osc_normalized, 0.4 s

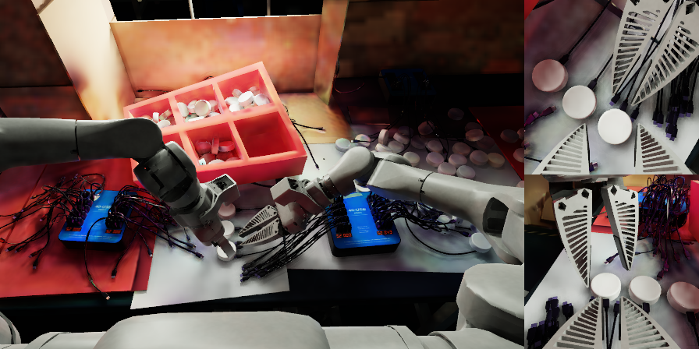R 411 15 36, -17 79 -58, 98 21 0, 20. L 391 73 45, 12 -16 -98, -77 -64 1, 60. Camera -34 -32 801, 65 0 -76, -2 -100 -2

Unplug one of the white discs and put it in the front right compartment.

[-0.015, -0.009, -0.011, 0.003, 0.001, 0.042, 0.65, -0.007, -0.036, -0.097, -0.001, 0.001, -0.057, 0.02]
